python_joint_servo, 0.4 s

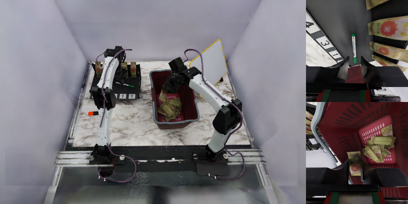R joints 31 102 97 -53 -1 58, 356 -47 199, 42 29 -86, -34 -82 -45, 31. L joints -8 144 153 -92 -10 -80, 483 234 127, 13 17 -98, 95 -31 8, 40. Camera -170 39 957, 50 -1 -87, -1 -100 0
right.servo_j([0.549, 1.785, 1.689, -0.922, -0.020, 1.010])
right.gripper.move(0.031)
left.servo_j([-0.136, 2.516, 2.665, -1.605, -0.180, -1.401])
left.gripper.move(0.040)

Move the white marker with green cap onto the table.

right.servo_j([0.550, 1.801, 1.690, -0.925, -0.021, 1.009])
right.gripper.move(0.026)
left.servo_j([-0.138, 2.496, 2.643, -1.594, -0.178, -1.399])
left.gripper.move(0.039)
